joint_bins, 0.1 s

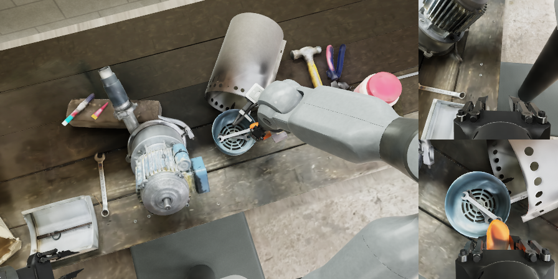R joints 84 51 -145 112 119 -40 -1, 415 -318 113, 10 -2 -100, 54 -84 7, 40. L joints 61 60 3 -139 -64 -17 33, 209 232 195, 4 -49 -87, -100 -9 0, 40. Camera 186 -95 1073, 25 -7 -97, -29 -96 0

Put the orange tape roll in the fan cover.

123 135 134 124 140 126 132 1 128 128 128 128 128 128 128 115
